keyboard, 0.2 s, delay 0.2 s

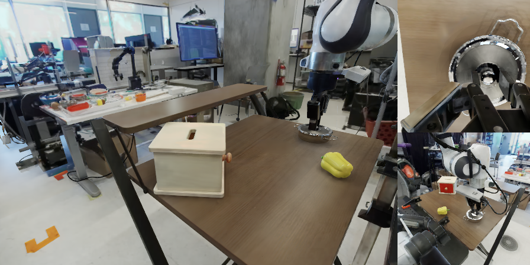R 357 241 626, 0 100 0, -67 0 -75, 31. Camera 287, -1 37 93, 100 4 0

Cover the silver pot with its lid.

> d1 r24 z19
